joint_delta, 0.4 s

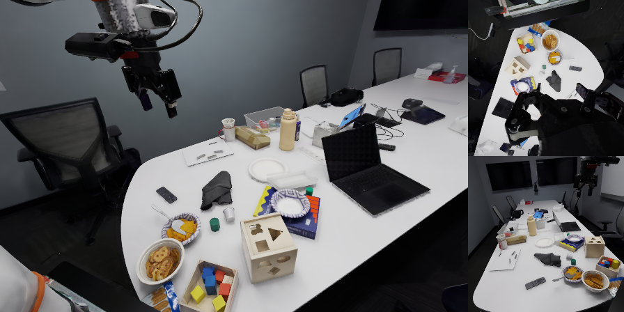R joints -4 -36 -2 -137 1 106 5, 383 -35 520, 9 3 -100, 20 98 5, 87. Camera 33 -380 683, 76 35 -55, 38 -92 -7

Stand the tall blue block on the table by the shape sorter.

R475479500432494541542500
